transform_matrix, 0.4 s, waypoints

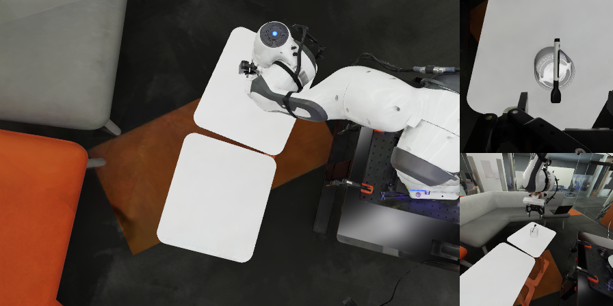R 570 -174 205, 0 1 -100, 98 18 0, 88. Camera 584 212 1453, 2 -9 -100, -97 -24 0
matrix: -0.178 0.984 -0.001 0.570 0.984 0.178 0.006 -0.174 0.006 0.000 -1.000 0.205; gripper: 0.088

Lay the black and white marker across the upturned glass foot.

matrix: -0.177 0.984 0.005 0.571 0.984 0.177 0.001 -0.175 0.000 0.005 -1.000 0.206
